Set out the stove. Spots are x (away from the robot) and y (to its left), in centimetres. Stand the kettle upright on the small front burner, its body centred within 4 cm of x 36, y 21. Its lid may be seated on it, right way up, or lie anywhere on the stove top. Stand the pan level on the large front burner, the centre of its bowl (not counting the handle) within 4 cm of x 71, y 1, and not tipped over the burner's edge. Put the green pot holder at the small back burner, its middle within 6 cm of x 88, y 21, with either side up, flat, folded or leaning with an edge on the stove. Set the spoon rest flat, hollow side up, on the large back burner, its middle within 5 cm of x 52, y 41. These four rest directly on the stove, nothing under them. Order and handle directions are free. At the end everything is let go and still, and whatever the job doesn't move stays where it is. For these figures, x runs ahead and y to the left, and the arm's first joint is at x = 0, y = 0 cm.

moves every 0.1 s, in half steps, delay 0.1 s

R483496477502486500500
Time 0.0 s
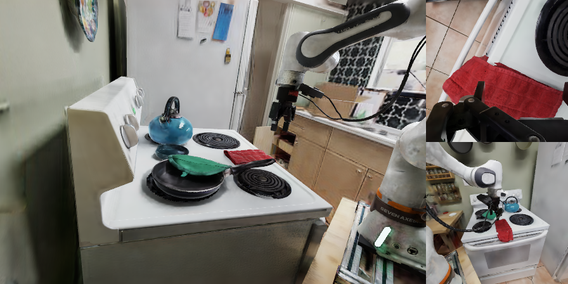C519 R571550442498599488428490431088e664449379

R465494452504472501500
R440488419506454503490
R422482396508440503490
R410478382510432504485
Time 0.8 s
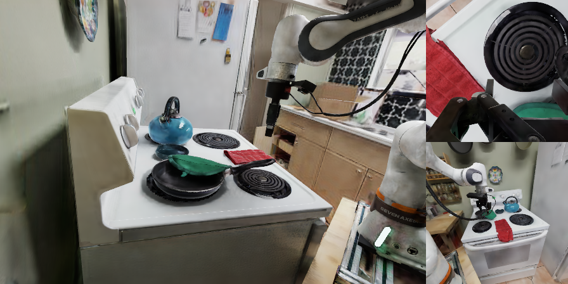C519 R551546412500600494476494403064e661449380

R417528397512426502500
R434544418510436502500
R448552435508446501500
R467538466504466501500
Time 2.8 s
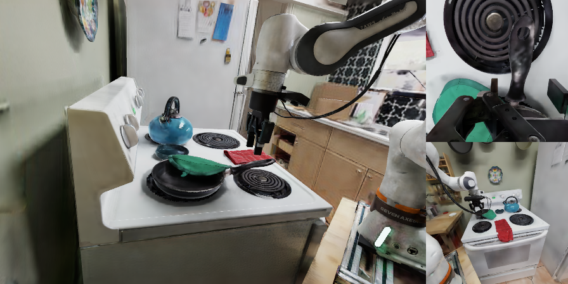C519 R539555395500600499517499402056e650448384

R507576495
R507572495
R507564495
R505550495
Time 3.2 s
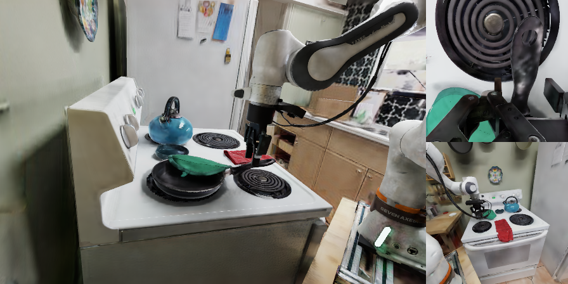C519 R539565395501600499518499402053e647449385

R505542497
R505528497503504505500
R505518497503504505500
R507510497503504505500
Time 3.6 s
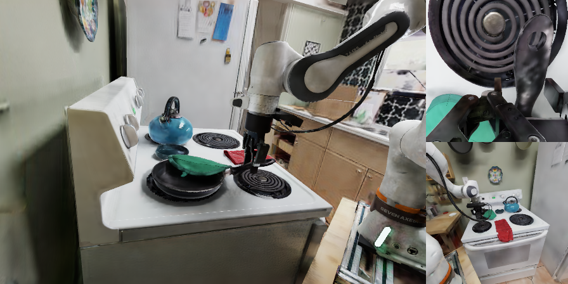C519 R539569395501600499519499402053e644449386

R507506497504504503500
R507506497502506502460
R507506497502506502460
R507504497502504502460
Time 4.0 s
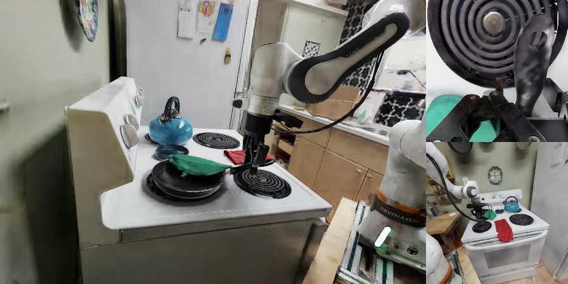C519 R539570394501600499518499402040e644449386

R506502499502502502460
R506498501502502502470
R504498501502500502471
R504498501502500500471
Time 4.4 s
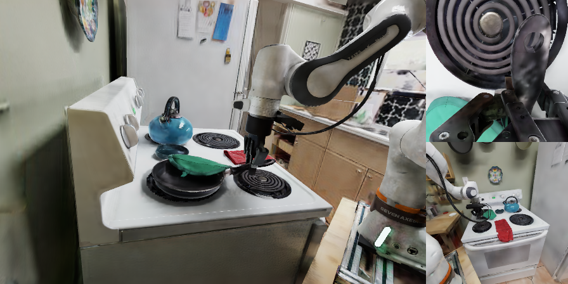C519 R539570394500600500517500401029e644449386

R504496503500500500471
R504496503
R504496503
R502496502
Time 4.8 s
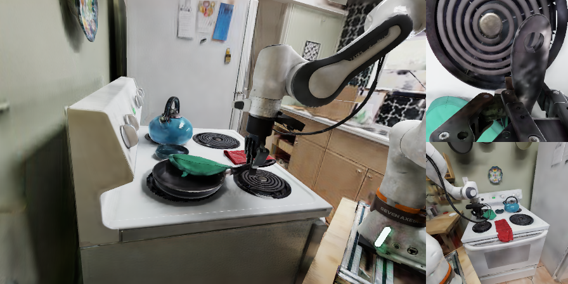C519 R540570394500600500516500401029e645449385

hold
hold
hold
hold
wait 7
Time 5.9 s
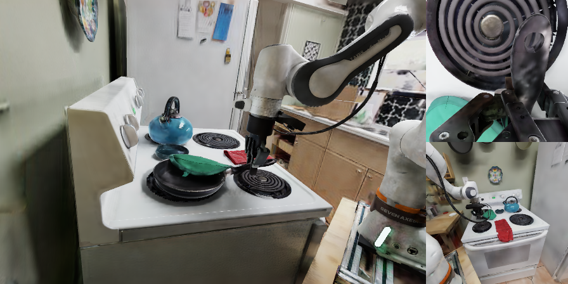C519 R540570394500600500517500401029e645449385

R494500485500508500490
R490500472500514500490
R484500459500522500490
R482500450500526500490
R479500444500528500490
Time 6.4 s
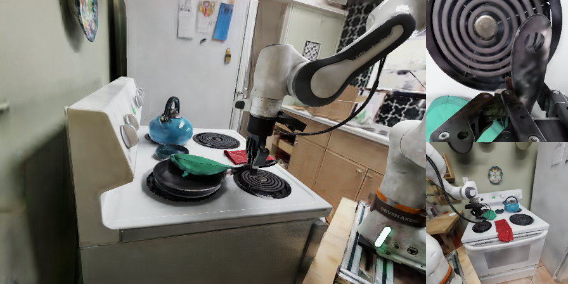C519 R540570392500600500511500401029e645449385

R475502443500528500490
R473502443498528500490
R471504443498526500490
R471506443498526500490
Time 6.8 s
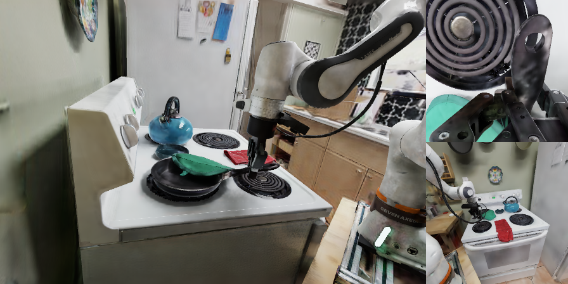C519 R538569385499600501497501400029e645449384

R471508441498526498490
R475508453498520498490
R479508466498512498490
R483508477498506498490
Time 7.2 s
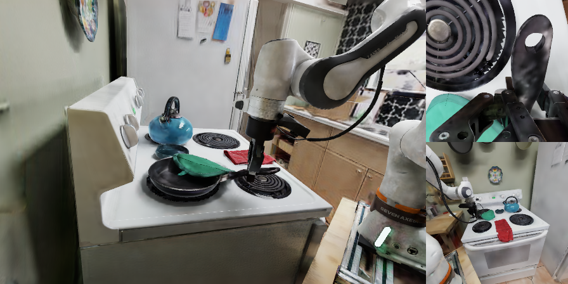C519 R536569380499600501487500401029e644449384

R485508481
R486508484
R486508484
R488508484
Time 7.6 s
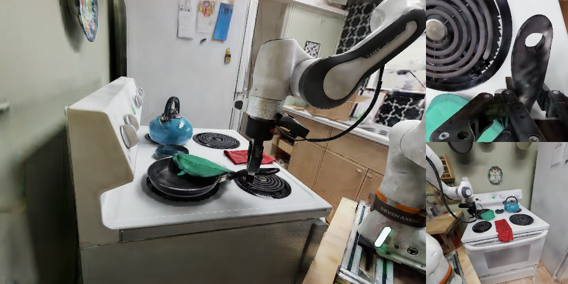C519 R536569379499600500486500401029e642449384

R492508489
R497506495
R500504500
hold
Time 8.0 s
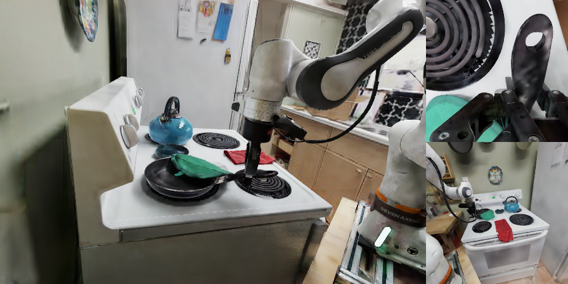C519 R534570378500600500485500401029e640449385

R504500503
R504500503
R504500503
R504500503
R504500503
R504500503
R504500503
R504500503
R504500503
R504500503
R504500503
R504500503
R504500503
R504500503
R504500503500500500524
R504500503500500500524
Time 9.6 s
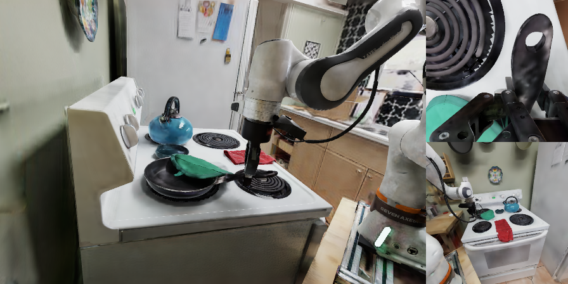C519 R534570378500600500486500401029e640450385

R504500503500500500524
R502500500500500500516
R500498498500500500507
hold
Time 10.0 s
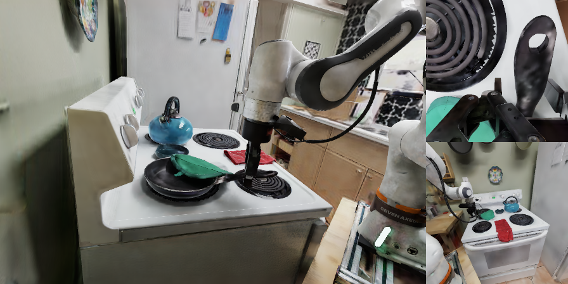C519 R535570378500600500485500401053e641449385

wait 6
R500470498
R500438498
R490404509500502502500
R481382517497506504500
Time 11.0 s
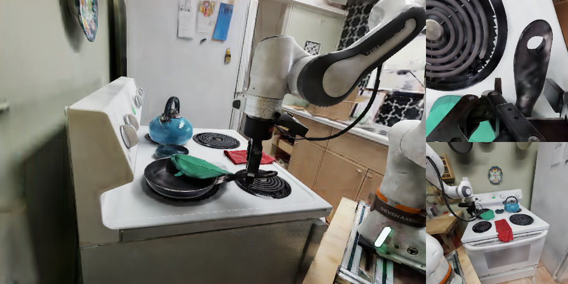C519 R535565379501600501485502401053e643449384

R457388550495524507500
R436404581492540511500
R417424612490554514500
R406440627488562514500
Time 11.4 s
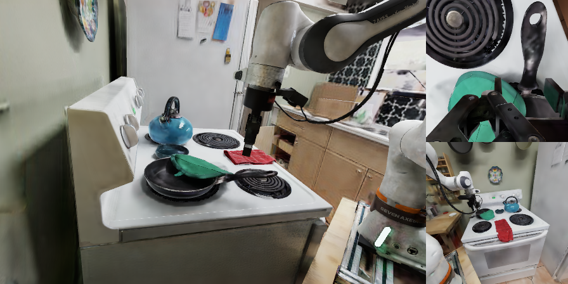C519 R529548388494600502471500404053e647449383

R399448632486564514506
R392452628486566514506
R386454627486566514506
R382454629486566514500
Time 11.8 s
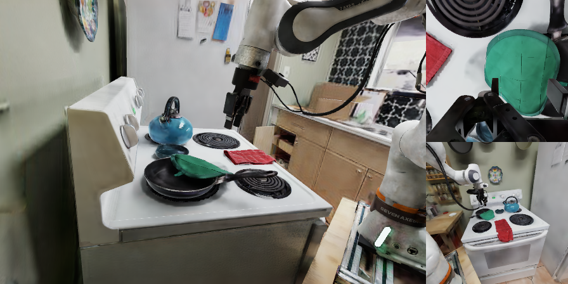C519 R518539409486599501443493418059e643449387

R381456635488564514500
R380456638488564514500
R381458643490564514500
R381458645490566514500
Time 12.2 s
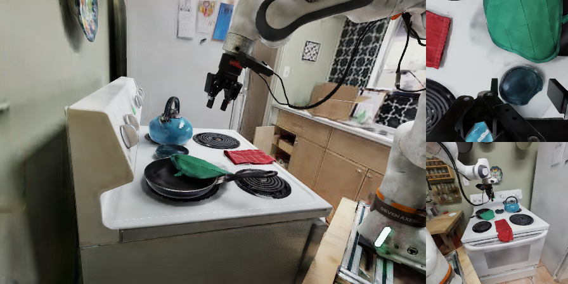C519 R504529428478597503421483441060e634451394

R383460647490566514505
R382462649490566513505
R380474651490566513505
R376488654488568514500
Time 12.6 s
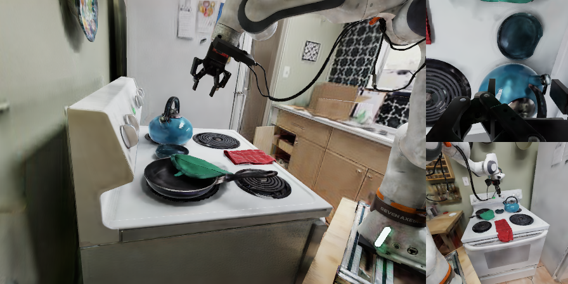C519 R491520448471595508408474470065e623456402

R374512650488566514500
R375532646490564513500
R386548625492554511500
R398552605492546509500
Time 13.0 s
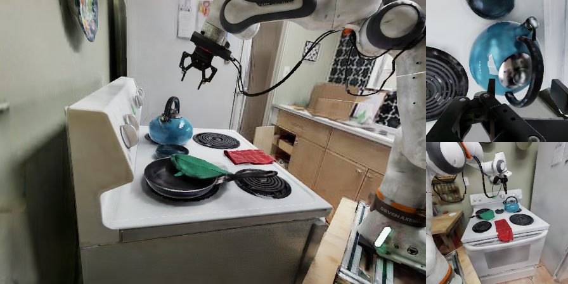C519 R477520467466593514406466500066e611465410

R424544569495530505500
R449532542498518502500
R470522525498510500500
R481516517498508500500
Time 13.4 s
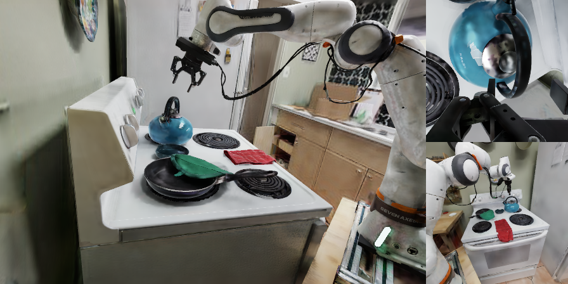C519 R469523474465593515407464511066e602473415

R489518516498506500500
R491522515498506498500
R492524513
R492520509
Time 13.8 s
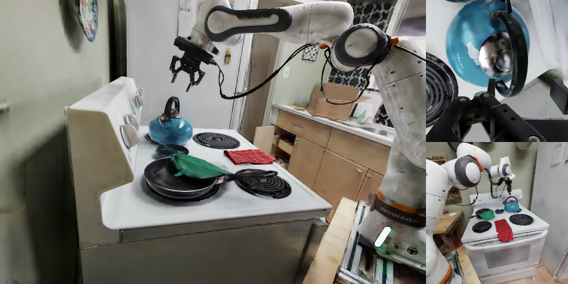C519 R468524475466593516408464513066e600475416

R493510505
hold
R502494500
R504494499
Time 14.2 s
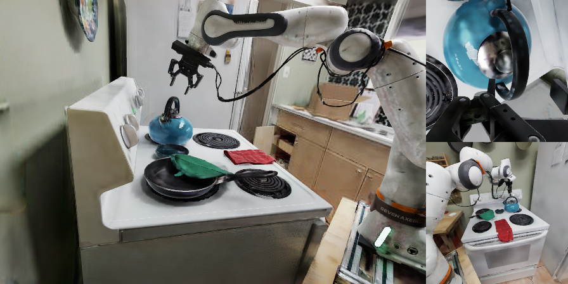C519 R467526476466593516408464514066e599477417

R504496499
R504500499
R504500499
R504500499
R504500499
R504500499
R504500499
R504500499
R504500499
R504500499
R504500499
R504500499
R504500499
R493522505502502502491
R484544512501504504491
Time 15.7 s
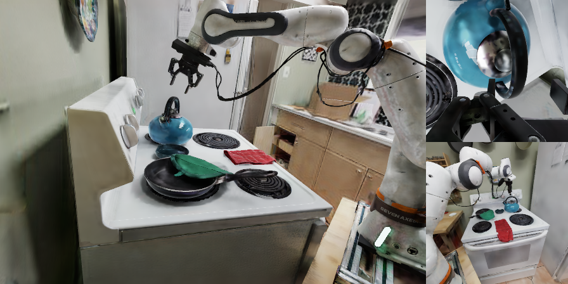C519 R467525476467593516408464514064e598478417

R471560518501504506486
R460570522502504511493
R456568521502504511494
R456562519503502509500
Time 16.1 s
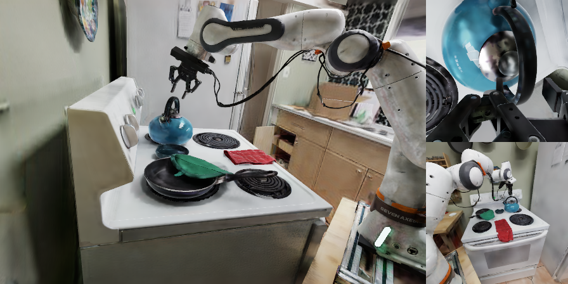C519 R465534478466593516408464515050e598479417

R461550516501502506500
R461540514501502506500
R466522513503502507500
R468512511503502507500
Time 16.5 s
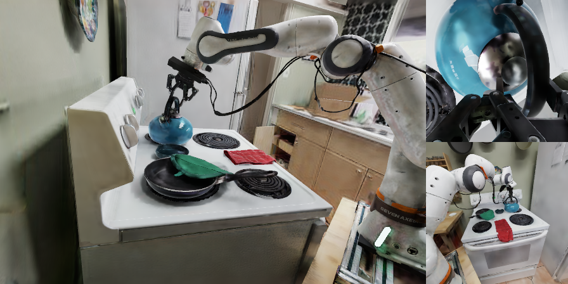C519 R464541479466593516408464516050e596481418

R470506511503502507500
R472504510503500507500
R472504512503500507460
R472502512503500507460
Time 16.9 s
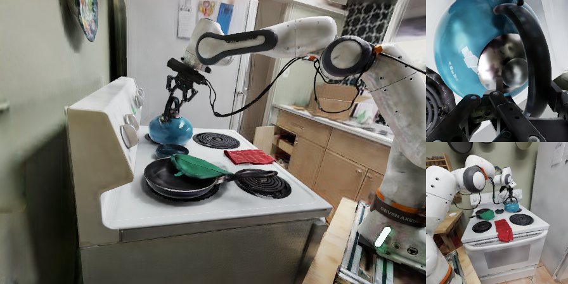C519 R463541479466592517408463516047e595482418

R474502510501500506460
R483504507501500504463
R491506505500502502474
R495504503500500500475
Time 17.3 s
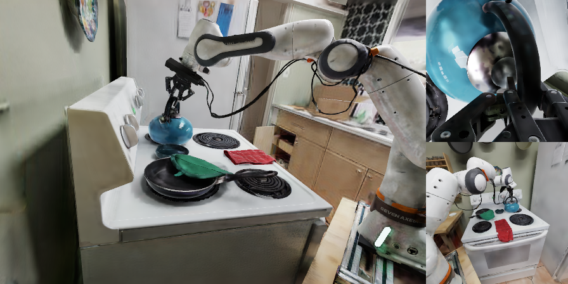C519 R460541480463591517409461515025e594484419

R496504501500500500475
R498504500500500500475
R500504500
R500504498
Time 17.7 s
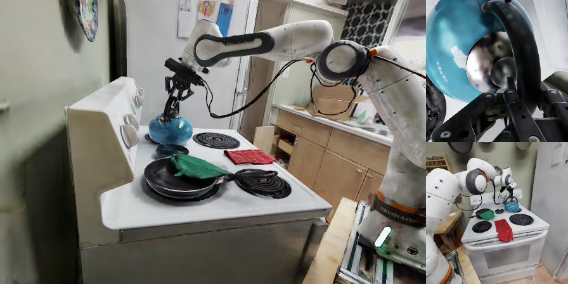C519 R460541480463591518409461515025e594484419

R500504498
R500504498
R500504498
hold
hold
hold
R500504498
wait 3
R518482503
R538458506
R559436501498498500490
R580414495498494500490
R608386469498480500490
R627362440498468502490
R648356403497456504490
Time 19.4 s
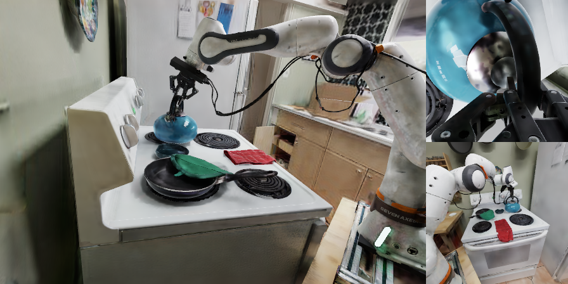C519 R468536481464592516408462511025e601477417

R662364375497450504490
R674392354497448504490
R681420345499448504490
R686442344501448504490
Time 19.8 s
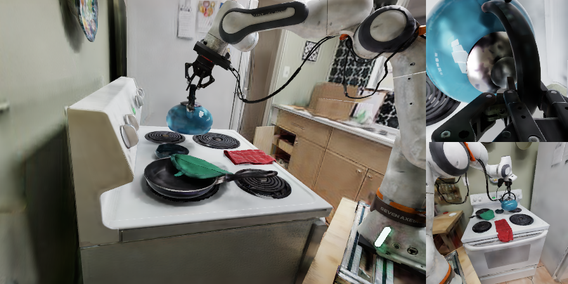C519 R485523467462592505408462490025e617461409

R685452348503448505490
R682456353505448507490
R679454357505450509490
R677452357505450509490
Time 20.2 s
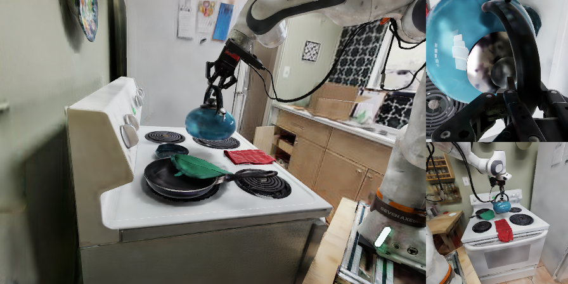C519 R506522448463593494413463467025e637451396

R677452357503450509490
R673452360503450509490
R667452361502452511490
R650464375502462511490
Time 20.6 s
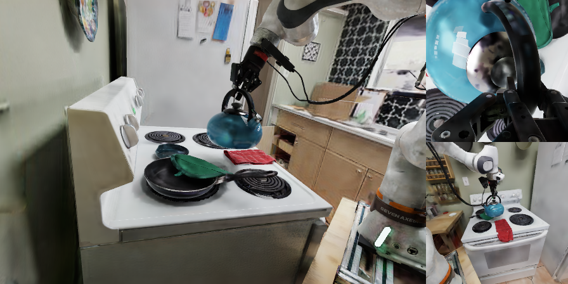C519 R528521430466593485423464448025e656449384

R636474386502472512490
R619492402502482512490
R610506411502488512490
R587524429500492510490
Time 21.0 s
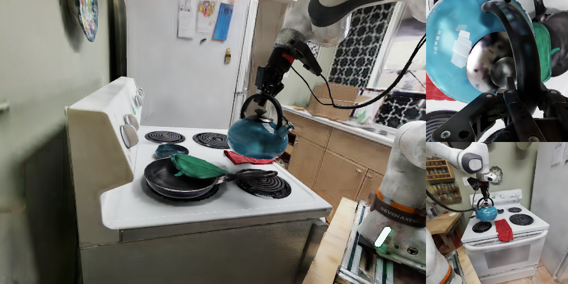C519 R545523417468593482429464440025e672451375

R566536446500494512490
R538544466502496512490
R517550481504498515490
R506538487504498513490
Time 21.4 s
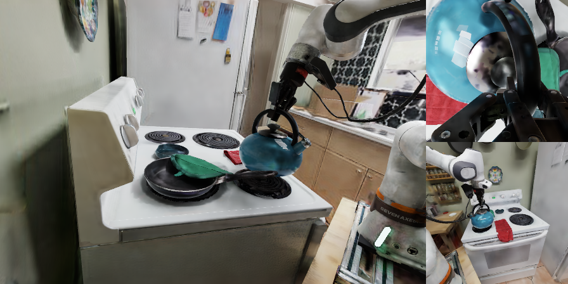C519 R553534412469593480429463440025e679454371

R500526490504498513490
R496510489504498513490
R491502490504498513490
R496500489502498511490
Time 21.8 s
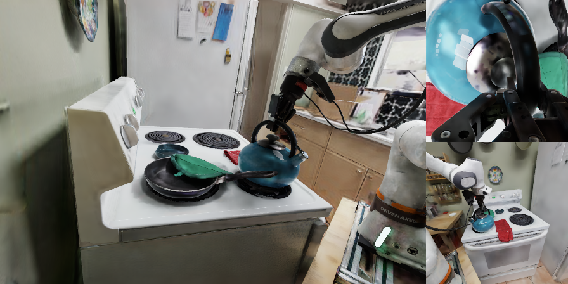C519 R553540411467592481430462440025e680454371

R500500490503496509490
R501498492503496507490
R501498492503496507490
R501498492503496507490
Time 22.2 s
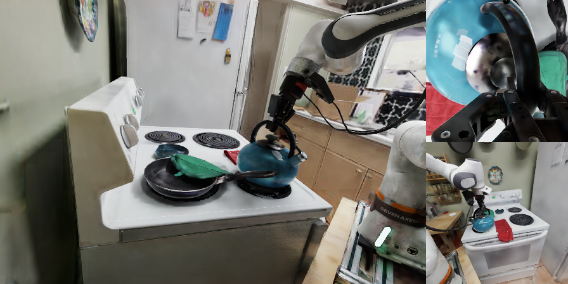C519 R553540411466592481430462440025e680454371

R501498492503496507490
R503498492503498507490
R505498495
R507498497
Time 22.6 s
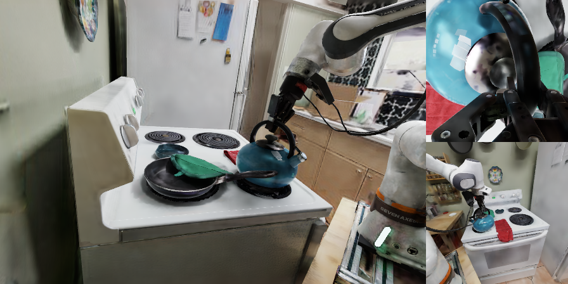C519 R552540411464591481432460439025e680454371

R507498497
R506498499
R504498501
R504498503
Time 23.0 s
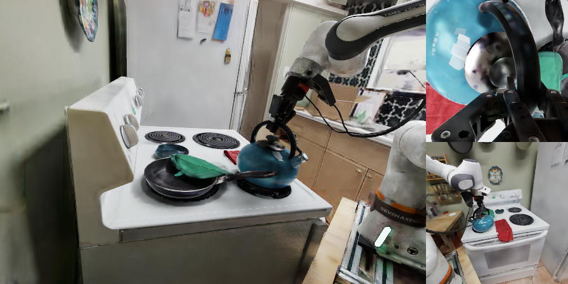C519 R553540410463591482432460438025e682455370

R501498504
R501498504500500498523
R501498504500500498523
R501498504500500498523
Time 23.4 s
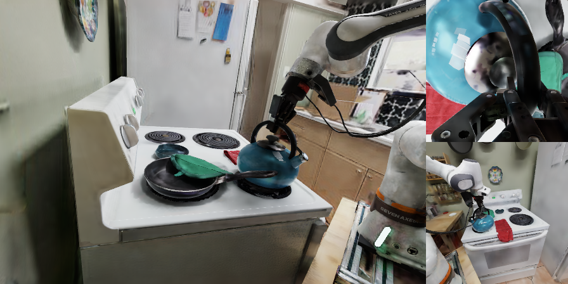C519 R553540410463591482432460439033e682455369

R500500502500500498515
R500502500500498498506
hold
hold
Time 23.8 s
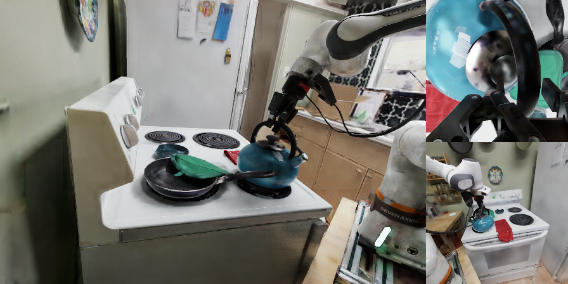C519 R553540410463591482432460438048e682455369

hold
hold
hold
hold
hold
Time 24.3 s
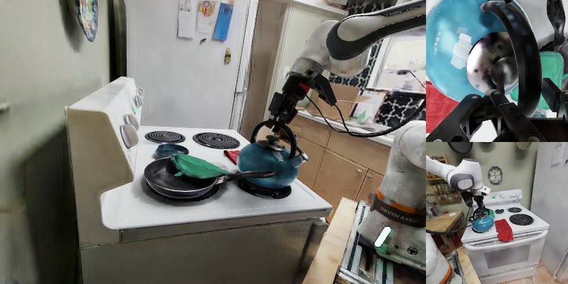C519 R553540410463591482432461438048e682455369

R509470506
R522438512
R515410509505498495500
R504392503511494492500
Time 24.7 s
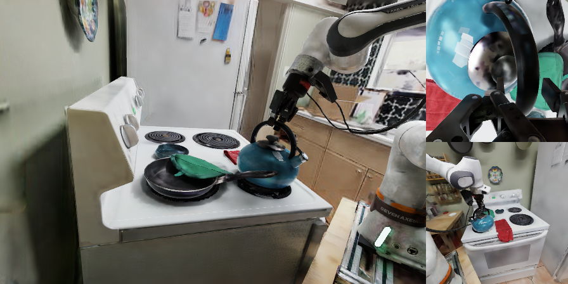C519 R555535411465592482433462436048e682456368

R458412475529484482500
R413442451545476473500
R376476431554470464500
R350500423557466459500
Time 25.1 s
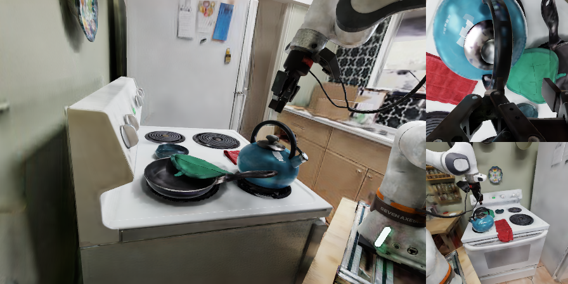C519 R548523406477597499439485423048e675454368

R342524427556466456500
R339540433551466458500
R340560435550466457500
R343574434549466459500
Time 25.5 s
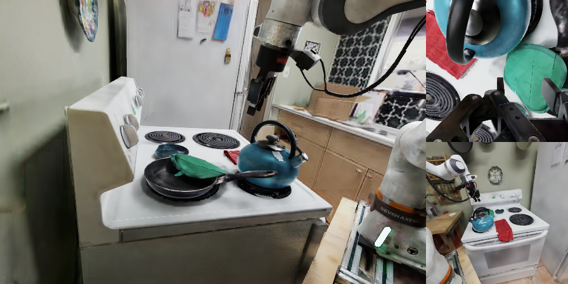C519 R530528396497595532457527414048e651451376

R346588428547466461500
R348600425545466461500
R368624428533474469500
R389646433525482474500
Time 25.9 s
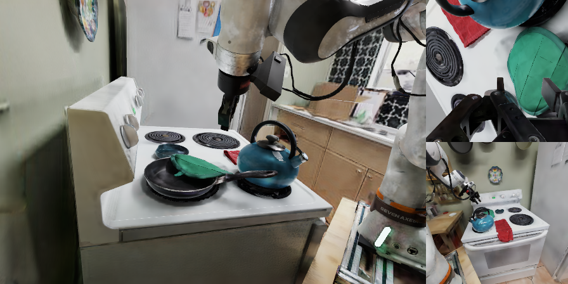C519 R511538390505580559482559422048e619457389

R427644452511492484500
R457626467504498490500
R477576478
R487532480
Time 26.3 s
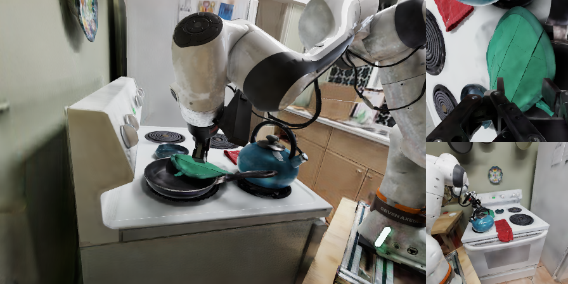C519 R503560387510577563490564424048e599470394

R492504476
R496496473
R500498474
R502500476
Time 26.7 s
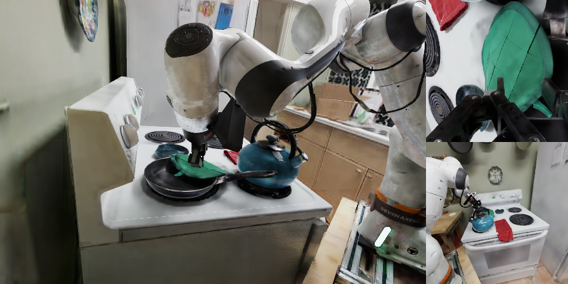C519 R502560386510577563489564424048e597472394

R503502480
R504502488
R503500496
hold
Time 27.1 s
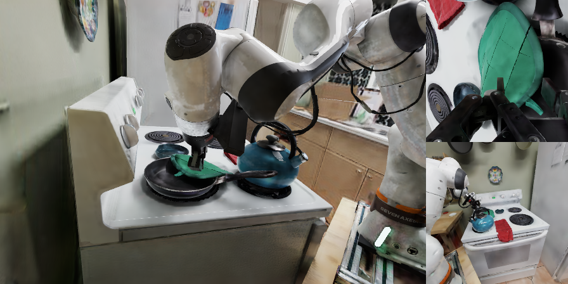C519 R502560383509576564490565424048e597472392

R501498504
R502498502
hold
R503500496
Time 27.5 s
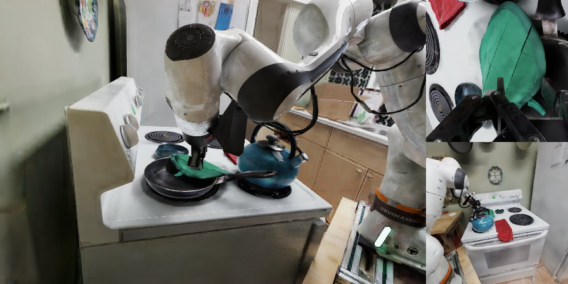C519 R502560384509576564489565425048e597472392

hold
hold
hold
hold
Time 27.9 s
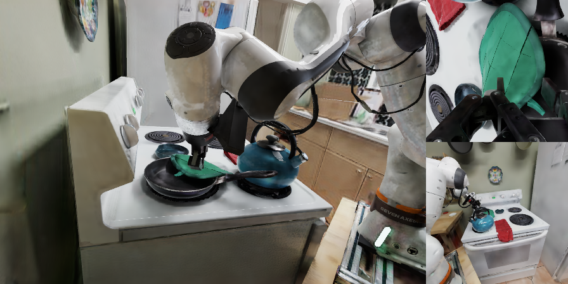C519 R502560384510577564489564424048e597472392

hold
R498522502
R498542502500500500500
R495562503
R491578503500504500500
R491580507
R489576508
